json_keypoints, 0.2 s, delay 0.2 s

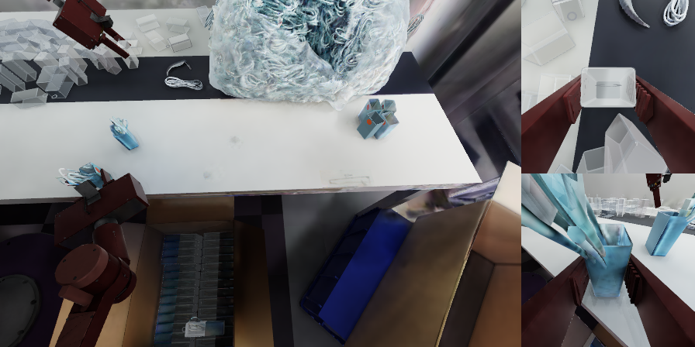R 465 -86 700, 9 95 -31, 100 -10 1, 29. L 741 284 718, 41 -28 -87, -56 -83 1, 41. Camera 622 -505 1169, 28 30 -91, 73 -68 0
{"right": {"points": [453.3, -200.1, 736.4, 440.1, -84.0, 699.6, 489.2, -88.8, 699.8]}, "left": {"points": [692.2, 317.4, 821.9, 724.2, 258.3, 717.9, 758.3, 308.9, 717.5]}}

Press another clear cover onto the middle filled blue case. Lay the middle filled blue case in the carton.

{"right": {"points": [453.8, -200.1, 741.7, 454.9, -85.4, 704.9, 474.8, -87.3, 705.0]}, "left": {"points": [693.3, 315.1, 870.5, 736.7, 272.9, 766.4, 747.9, 289.5, 766.3]}}
